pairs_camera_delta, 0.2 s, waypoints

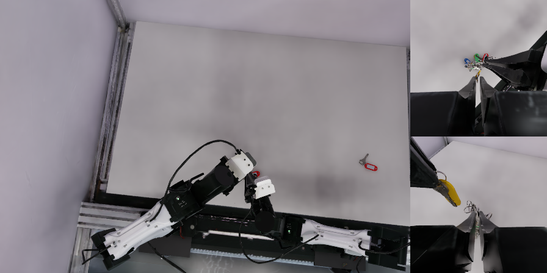R 136 118 1169, -29 -89 34, 95 -29 6, 1. L 88 101 1093, 64 -34 69, 61 77 -19, 3. Camera 1369, 0 -23 -97

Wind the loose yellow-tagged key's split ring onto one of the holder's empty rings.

R: position x=+1 y=-2 z=+1 rotation rx=-0.4 ry=-3.5 rz=-15.5 grip=-1 | L: position x=-1 y=+0 z=+1 rotation rx=-0.6 ry=-0.3 rz=+0.2 grip=-3
